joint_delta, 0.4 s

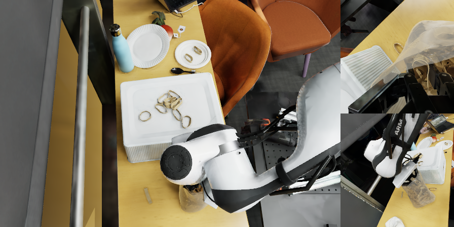R joints 17 28 0 -100 -8 110 50, 559 132 177, -26 -21 -94, 45 83 -31, 27. Camera 656 355 1009, 2 -45 -89, -100 -4 0

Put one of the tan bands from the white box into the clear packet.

R501492501525502467497515
